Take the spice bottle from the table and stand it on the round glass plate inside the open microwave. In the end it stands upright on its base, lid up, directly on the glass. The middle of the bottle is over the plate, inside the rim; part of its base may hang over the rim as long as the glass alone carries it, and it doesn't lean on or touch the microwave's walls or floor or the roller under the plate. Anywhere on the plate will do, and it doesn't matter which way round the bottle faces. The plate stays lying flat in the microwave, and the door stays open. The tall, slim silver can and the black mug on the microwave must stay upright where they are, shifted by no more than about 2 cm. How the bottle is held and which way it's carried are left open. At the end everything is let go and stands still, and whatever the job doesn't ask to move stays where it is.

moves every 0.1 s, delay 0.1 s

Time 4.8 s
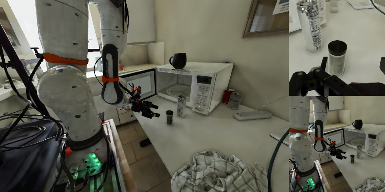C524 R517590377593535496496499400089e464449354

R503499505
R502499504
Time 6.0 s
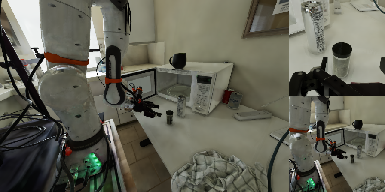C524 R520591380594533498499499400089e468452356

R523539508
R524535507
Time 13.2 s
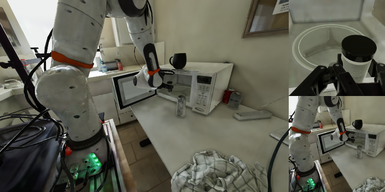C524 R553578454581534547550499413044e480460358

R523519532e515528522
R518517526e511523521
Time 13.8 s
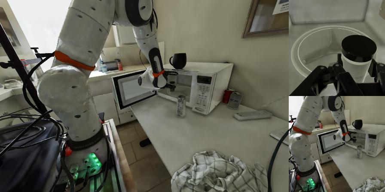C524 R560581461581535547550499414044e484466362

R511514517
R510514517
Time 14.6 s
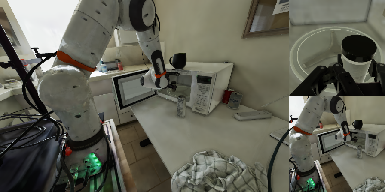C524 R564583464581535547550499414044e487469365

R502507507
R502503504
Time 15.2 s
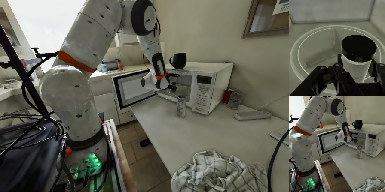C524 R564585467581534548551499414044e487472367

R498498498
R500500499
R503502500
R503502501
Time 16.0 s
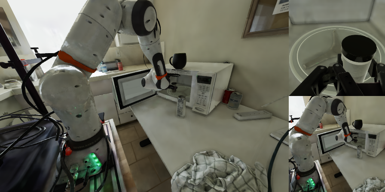C524 R565585467581534548551499414044e488473367

R508509506
R507508506
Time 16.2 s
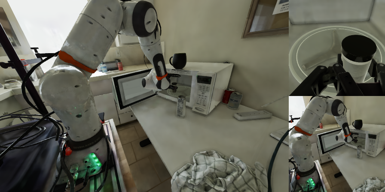C524 R566586467581534548551499414044e488474367

R507509506
R507509506e501509508
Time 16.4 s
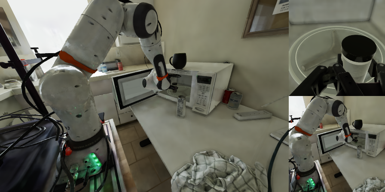C524 R567587468581534547551500414044e489475368

R507508506e500508508
R507507507
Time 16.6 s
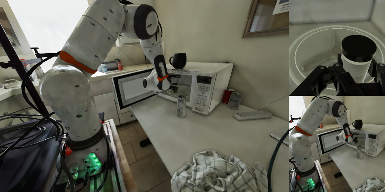C524 R569588468581534547551499414044e489476369

R507507508
R506507507
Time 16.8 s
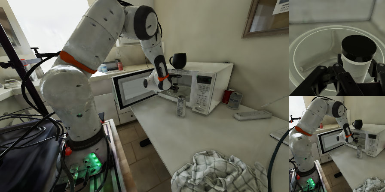C524 R569588469581534548551499414044e489476369

R507508507
R507508507
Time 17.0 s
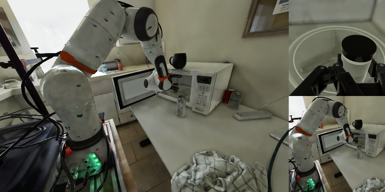C524 R570588470581534548551499414044e489477370

R506508507
R507507507
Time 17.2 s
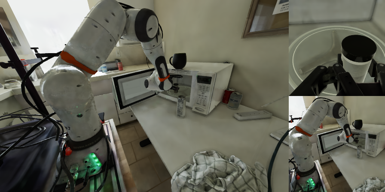C524 R571589470581534547550500414044e490478370

R507507507
R507506507e499509508
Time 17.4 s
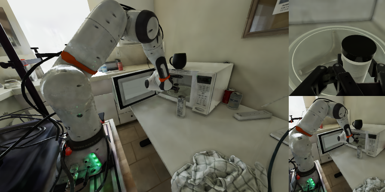C524 R572590471581534547550500414044e490479370

R508507507e499509509
R508506508
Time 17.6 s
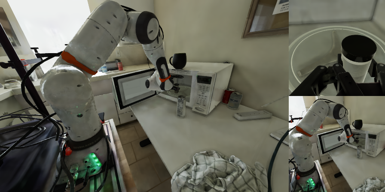C524 R573590471581534548551500414044e490480371

R507506508
R507507507
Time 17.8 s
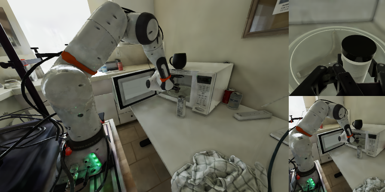C524 R574590472581534548551499414044e490481372

R508508506
R507508505
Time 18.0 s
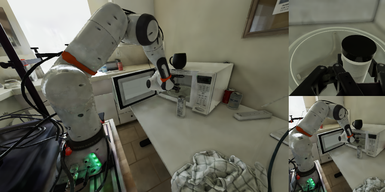C524 R575590473581533548551499414044e490482373

R506510505
R505511505
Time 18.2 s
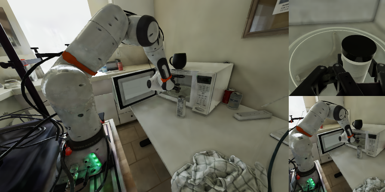C524 R576591473581533548551500414044e491483373

R504512504
R503512504
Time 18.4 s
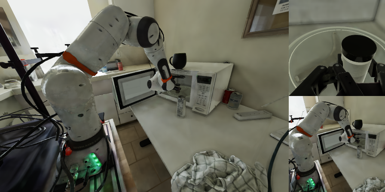C524 R576592474581534548551500414044e491484373

R502512503e498509508
R501512503e497508509
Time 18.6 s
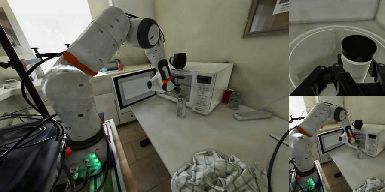C524 R576593474581534548551500414044e491484374

R501512502
R500514502
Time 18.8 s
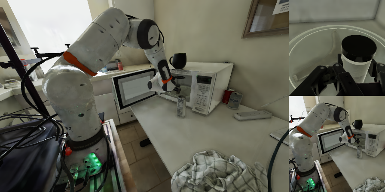C524 R577594474581533548551499414044e491485375

R500517501
R500520500
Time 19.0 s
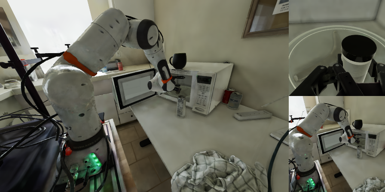C524 R577594475581533548551499414044e490485375

R499522499
R499525498
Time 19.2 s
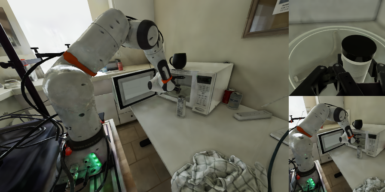C524 R577594475581533548551499414044e490486375

R500500500500500500490
R500500500
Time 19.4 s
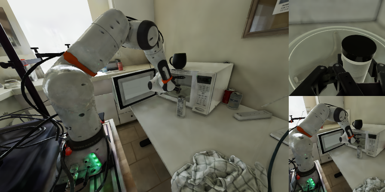C524 R577594475581532548551499414044e490486375

hold
hold
R500501499500500500540
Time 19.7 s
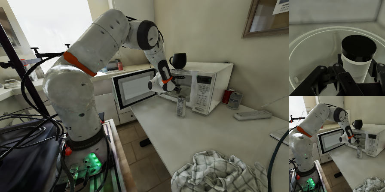C524 R577593475581532548551499414044e490486375

R500500499500500500540
R500500499500500500540
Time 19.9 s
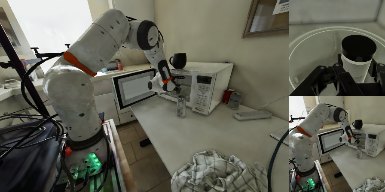C524 R578593475581532548551499414051e490486375

R499501499500500500537
R499501499500500500528
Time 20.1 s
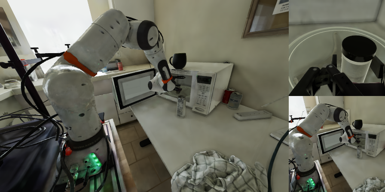C524 R578593475581532548551499414065e490486375

R499501499500500500519
R499501499500500500509
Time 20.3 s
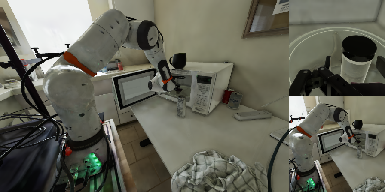C524 R578593475581532548551499414084e490486376

hold
hold
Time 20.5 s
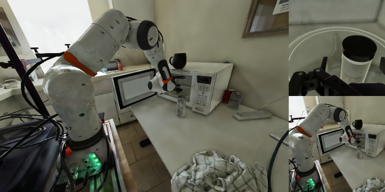C524 R577593475581532548551499414088e490486376

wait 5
R487499492
R474498484
R463495477
